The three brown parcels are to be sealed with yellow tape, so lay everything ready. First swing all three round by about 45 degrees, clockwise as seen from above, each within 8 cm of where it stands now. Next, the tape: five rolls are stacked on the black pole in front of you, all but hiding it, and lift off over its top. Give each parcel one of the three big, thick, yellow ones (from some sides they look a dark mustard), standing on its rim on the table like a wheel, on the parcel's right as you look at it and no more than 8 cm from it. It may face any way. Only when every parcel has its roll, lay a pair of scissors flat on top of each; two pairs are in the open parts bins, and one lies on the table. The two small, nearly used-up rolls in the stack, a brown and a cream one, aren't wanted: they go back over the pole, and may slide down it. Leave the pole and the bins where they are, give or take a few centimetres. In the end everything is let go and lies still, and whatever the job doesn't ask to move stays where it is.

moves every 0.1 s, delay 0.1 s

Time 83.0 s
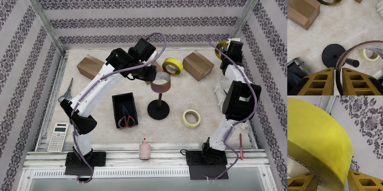C559 R625689435552544573585462463032 L507660376542583536586477454007

R501548508 L507522506499511500494
R502557508 L506531505499507500494
R501559506 L505531504499505499494
R501565504496501500490 L503528503501504497494
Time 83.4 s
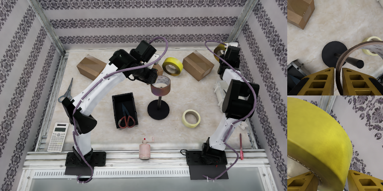C559 R625697435552541575584463462032 L508669376541586530583479448007

R500564504497501500490 L504521504504503494494
R501556505 L503525504505502493494
R501549504 L504529505505502493494
R501539503 L505525506505502493494
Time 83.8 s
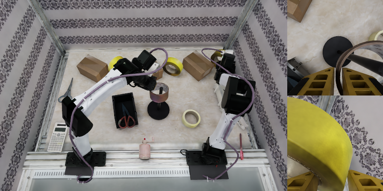C559 R625710435552543574585462462032 L507682376540587528582479447007

R501530502 L506525507505502493494
R502526501497501500490 L506526507505502493494
R502528500496501501490 L505522505505502493494
R501530499495501501490 L505525505504502494494
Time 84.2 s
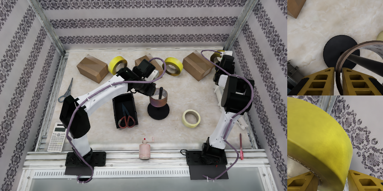C559 R625710436552540575584463461032 L507694376540587528582479447007

R499530499494501501490 L505527505504502493494
R499531499494501501490 L504523504504502494494
R500529498494501501490 L504528503504502494494
R501521498496501501490 L505528504504502494494
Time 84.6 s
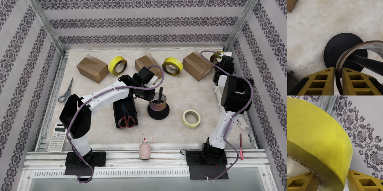C559 R625714436552542574585463462032 L507705376541587529582479447007

R501509498 L504529504503502495494
R501504498 L505527504502502496494
R501504498 L506525505502502496494
R501504498 L504527504501502497494
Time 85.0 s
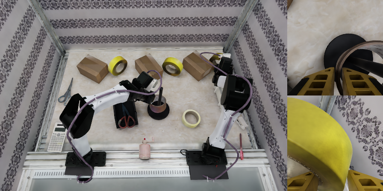C559 R625717436552543574585462462032 L508711377544584531581478446007

R500504498 L502529501
R500504498 L501526500
R500504498 L501523500
R501504498 L501522500
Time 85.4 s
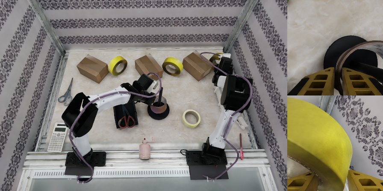C559 R625717436552543574585462462032 L509716378545584532581477446007

R501504498 L500522499
R500504498 L499523499
R500504499 L499522498
R499504499 L498519498
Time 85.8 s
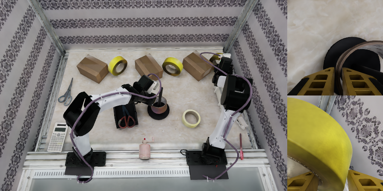C559 R625717436552543574584462462032 L510719378545583533581477446007

R500504499 L498516497
R500504499 L498515497
R500503499 L497515496
R500503499 L497515496
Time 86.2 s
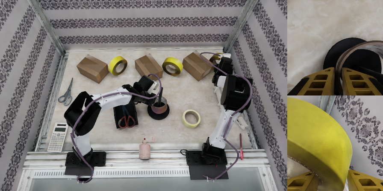C559 R625717436552543574584462462032 L510719379546583533581477446007

R499503499 L497514497
R499503499 L498508499
R500503499 L499503501
R500503499 L498503500
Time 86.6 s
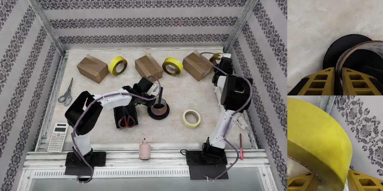C559 R625717436552543574584462462032 L510722378546583531580476445007

R500503499 L498503499
R499503499 L498503499
R500503499 L497503499
R500503499 L497503499
R500503499 L498503499
R499503499 L498503499
R499503499 L498503499
R500503499 L498503499
R500503499 L498503499
R500503499 L498503499
R499503499 L498503499
R499503499 L498503499
R499503499 L498503499
R500503499 L498503499
R500503499 L498502499
R500503499 L498503499
R499501499498500500519 L498503499499500501516
R500499499498500500519 L498502499499500501516
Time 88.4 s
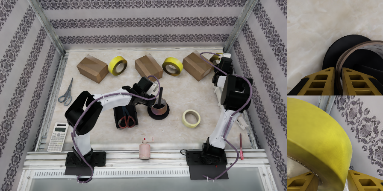C559 R626717436553543574584463462032 L510722378547583531579475444008

R500499499499500500517 L498502499499500501513
R500494501 L499498500
R500490503 L499497500
R500490503 L499497500
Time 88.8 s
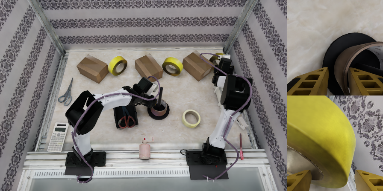C559 R625719435552546572584462463049 L510724378547583530580475445022

R496485496 L497487502
R491480489 L495476504
R486469483 L484464513
R483450483505500499500 L476453523
R480439483506498500500 L471450528504500497500
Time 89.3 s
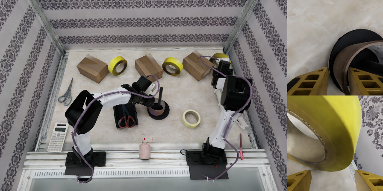C559 R623722430552550569585461464049 L505723379542586528581477447023

R479444479505496502500 L471449526505501496500
R478460472501495504500 L473453522506502495500
R483476479499496504500 L488460513505503495500
R478488476497493506500 L486466509505502495500
